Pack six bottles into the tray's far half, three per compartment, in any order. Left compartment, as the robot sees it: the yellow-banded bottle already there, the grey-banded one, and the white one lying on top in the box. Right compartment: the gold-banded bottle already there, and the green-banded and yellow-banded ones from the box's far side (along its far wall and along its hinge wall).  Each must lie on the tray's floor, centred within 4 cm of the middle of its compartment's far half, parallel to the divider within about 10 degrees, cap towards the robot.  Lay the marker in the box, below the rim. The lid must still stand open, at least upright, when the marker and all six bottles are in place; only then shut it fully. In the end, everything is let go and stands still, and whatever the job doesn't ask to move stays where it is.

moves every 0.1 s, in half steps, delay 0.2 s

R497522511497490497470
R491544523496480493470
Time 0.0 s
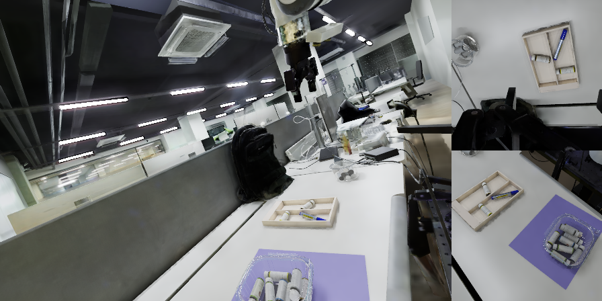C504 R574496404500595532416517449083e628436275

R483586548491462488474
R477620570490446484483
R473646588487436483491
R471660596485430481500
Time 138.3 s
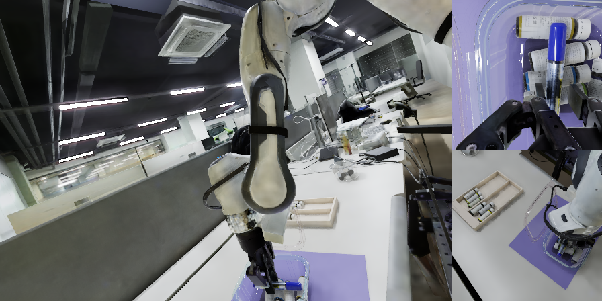C504 R492599363501600500453500412030e563445343

hold
R502496499
R504496499
R506470498
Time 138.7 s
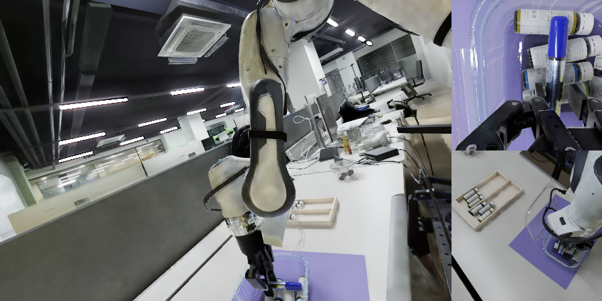C504 R491600363500600499453499412030e563446344

R509444496
R513404495
R521370493
R534338489501498496540
R545318488500498494540
R550308487500496494537
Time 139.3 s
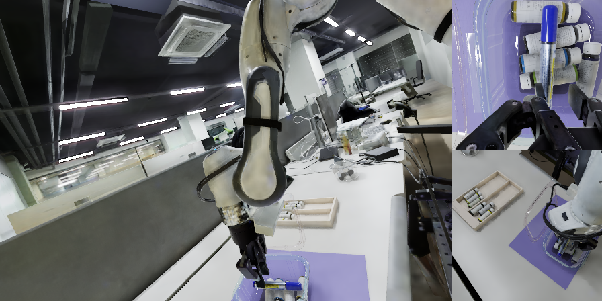C504 R488590364498600500452499412031e567442340

R554308486500496494529
R565322504500496494521
R576338524498496494512
R590384559497496495500
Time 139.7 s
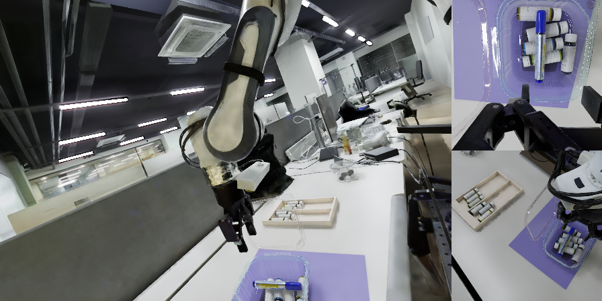C504 R489564364498600501452500412061e579432327

R597424586495496497500
R597468605495496497500
R595496610493496498500
R578510587491496498500
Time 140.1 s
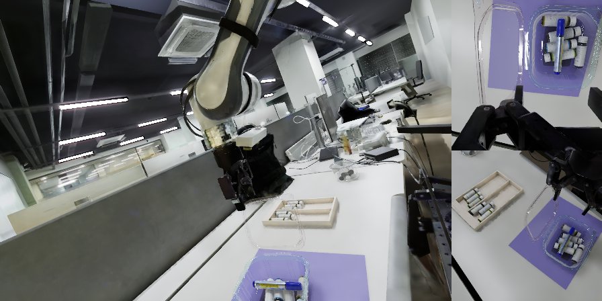C504 R499546376499600503452503413069e589427316

R563512568491494498500
R535510532491494498500
R515504511493494498500
R501500496494494500500
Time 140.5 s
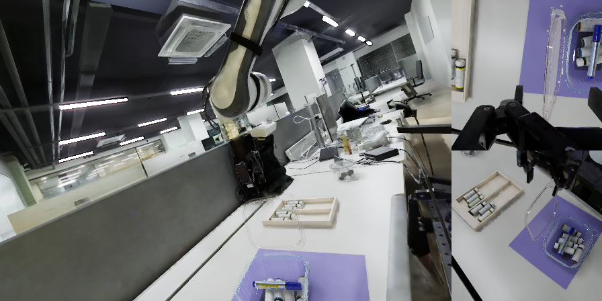C504 R510546391500600503451502413069e591427318

R499498490496494499500
R499498490496494499500
R499498490496494499500
R499498490496494499500
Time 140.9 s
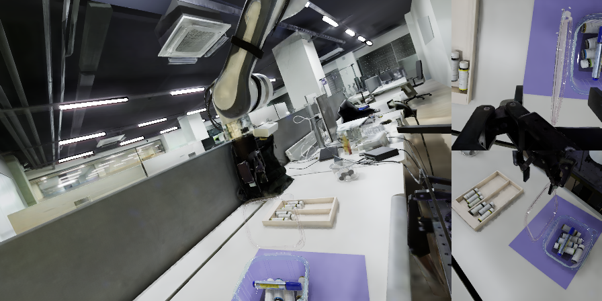C504 R512547393500600502451502413069e590427319

R500498492496496499500
R500498494
R501498496
hold
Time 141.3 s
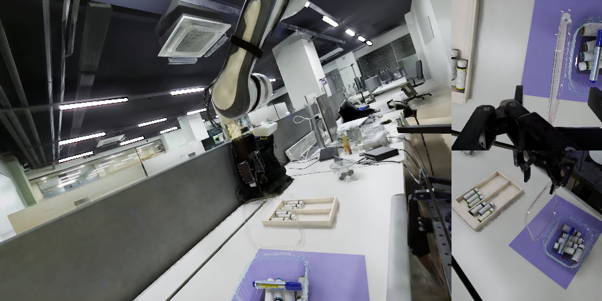C504 R511547392500600501454501411069e590427319

hold
hold
hold
hold
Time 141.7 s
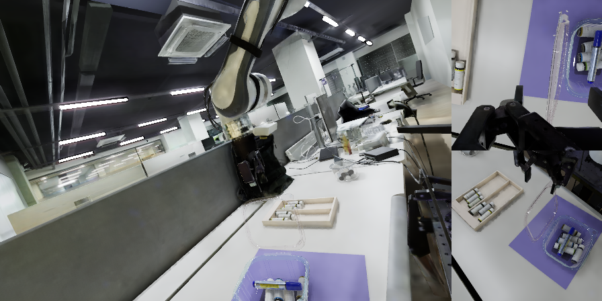C504 R511547392500600500454500411069e590427319

hold
R501526496
R502550493
R496568478502502499500
R489578466506502498500
R472560441514504496470
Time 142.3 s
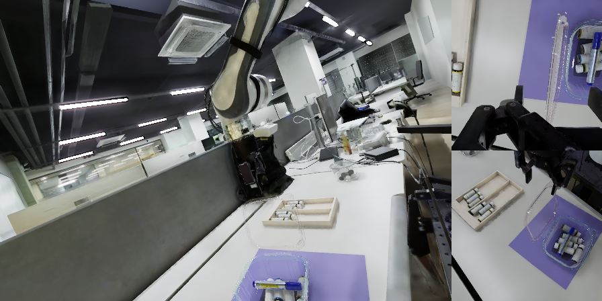C504 R512549391501600499454499411069e590428320

R457534422523504492470
R448518410529502491474
R442512405534502489482
R448520410538502488491
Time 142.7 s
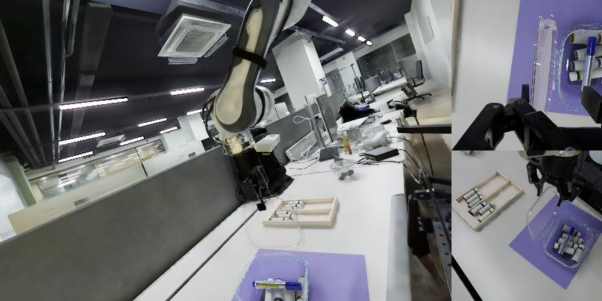C504 R508557382504600501453503412053e587428322

R455528415540502486500
R462544425541502483526
R466556432543502481526
R466566447539502482523
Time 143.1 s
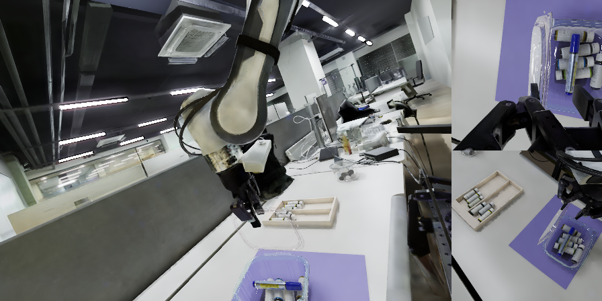C504 R500558368512598518455522413041e584429319

R462570456533502485515
R462572464526502489507
R463574470523502492500
R467572476517502495500
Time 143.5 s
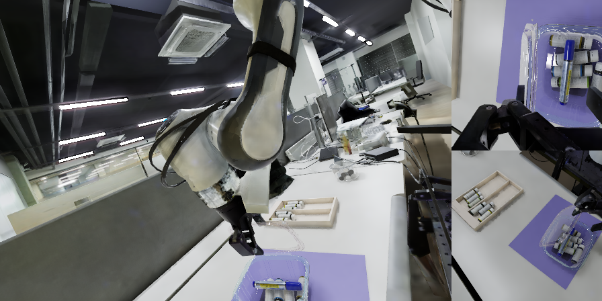C504 R497566358522591535458541419066e576432323

R470570479514502496500
R475564484510500499500
R478560487508500500500
R480552487506500500500
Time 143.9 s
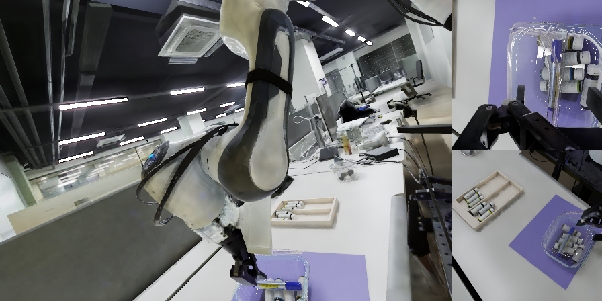C504 R494575354525588541459548422066e567437328

R479544485507500502500
R476534479507498502500
R475524474507498502500
R470492462496498507500
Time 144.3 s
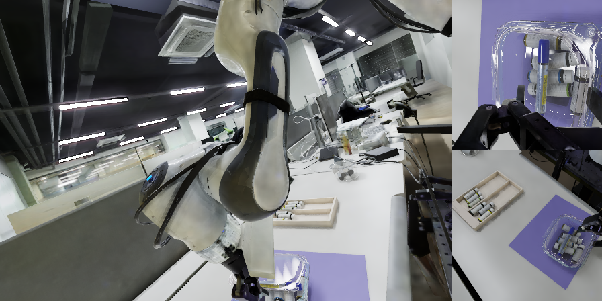C504 R492582351526588540459548422066e562441331

R463464454487498514500
R464446447482500517500
R468434448478498518500
R481448466485496514500
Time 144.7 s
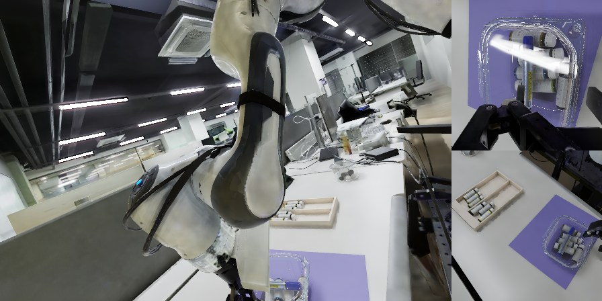C504 R488581346524590537458544421066e561442330

R493468481490496511500
R503488489496496507500
R508502490498496507500
R510506489500496506500
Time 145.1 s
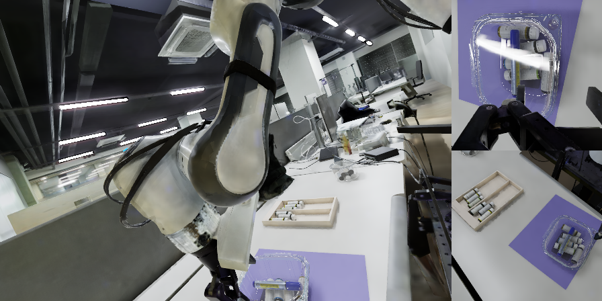C504 R483573342520593530455536418066e565439328

R510506489500496506500
R509502494
R506498498
R502494501
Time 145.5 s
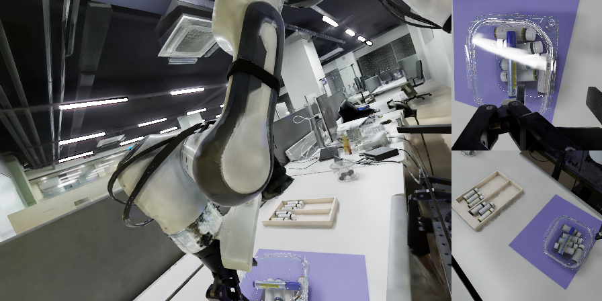C504 R484574340518594529456534417066e566438328

R499496504
R499498504
R497502503
R496504501
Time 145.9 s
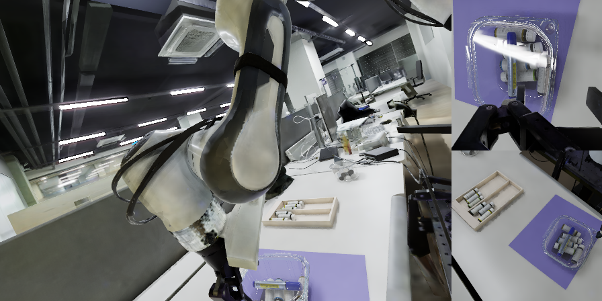C504 R485573340517594530456534417066e567437326

R498504499
R498504499
R497504497
R497504497
R497504497
R498504499
R498504499
R498504499
R496504499
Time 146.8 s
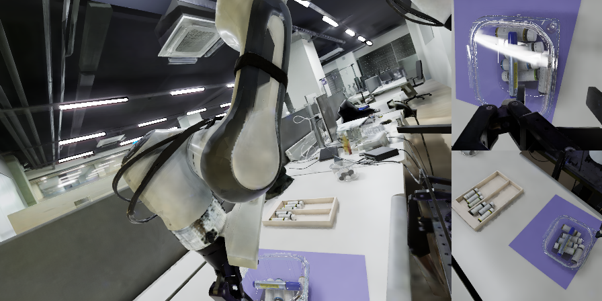C504 R485573341517594530456534417066e567437326

R496502501
R496502501
R496500501
R494500502
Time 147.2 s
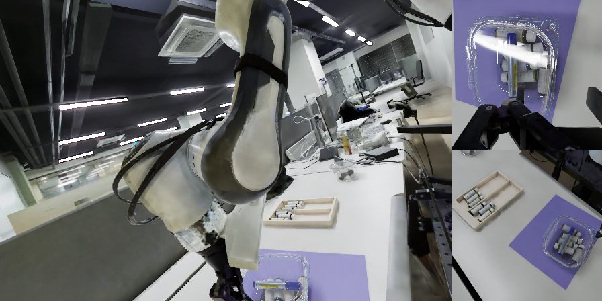C504 R485574340517594530456534417066e567437326

R494498502
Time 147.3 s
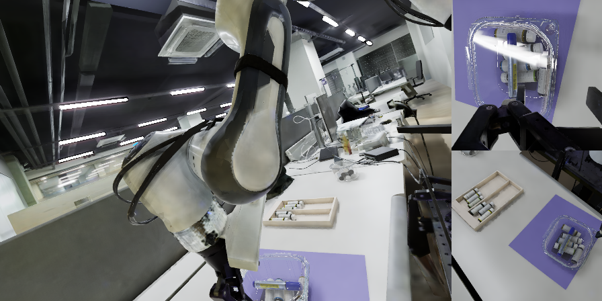C504 R485574340517594530456534417066e567437326

done
